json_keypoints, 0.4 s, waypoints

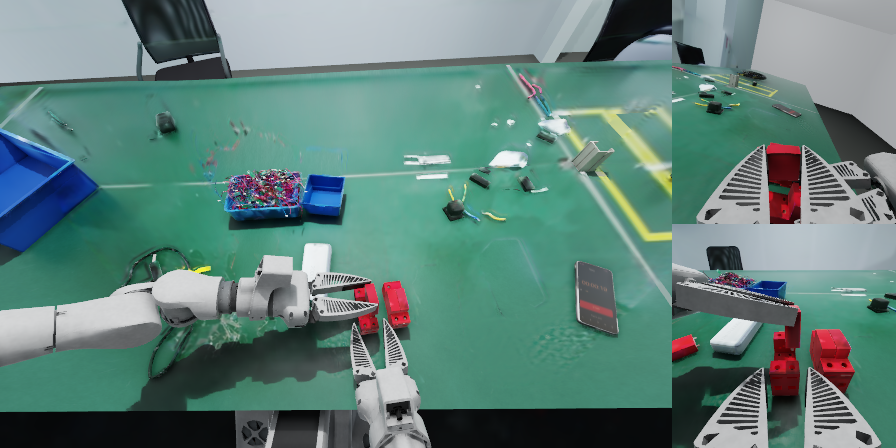R 419 -152 36, 85 15 -50, 17 -98 0, 54. L 469 -140 106, 11 -97 -23, -95 -18 26, 45. Camera 305 -114 630, 53 6 -85, 5 -100 -5
{"right": {"points": [316.3, -170.2, 95.7, 412.1, -115.9, 35.5, 425.0, -188.3, 35.6]}, "left": {"points": [455.5, -24.3, 133.8, 438.5, -145.8, 114.4, 500.0, -134.5, 97.6]}}

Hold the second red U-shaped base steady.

{"right": {"points": [319.4, -167.5, 91.2, 415.8, -113.7, 31.2, 428.1, -187.0, 31.3]}, "left": {"points": [455.5, -24.5, 133.9, 443.0, -145.2, 113.1, 495.4, -135.5, 98.7]}}
